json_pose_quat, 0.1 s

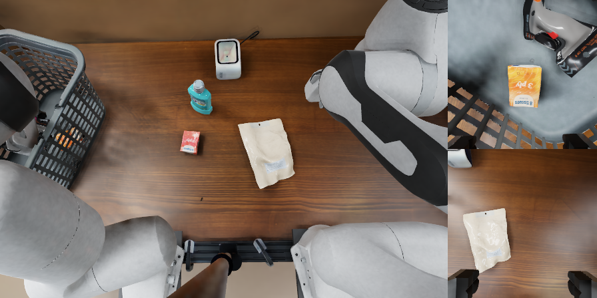R 323 -242 321, -3 0 -100, 2 -100 -1, 78. L 351 551 155, 13 -38 -92, 91 41 -4, 67. Camera 23 29 896, 32 1 -95, -2 -100 -1
{"right": {"position": [0.323, -0.242, 0.321], "rotation": [0.003, -1.000, -0.008, 0.014], "gripper": 0.078}, "left": {"position": [0.351, 0.551, 0.155], "rotation": [0.159, 0.528, 0.825, -0.126], "gripper": 0.067}}

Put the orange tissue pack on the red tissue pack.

{"left": {"position": [0.352, 0.552, 0.142], "rotation": [0.168, 0.525, 0.826, -0.121], "gripper": 0.069}}
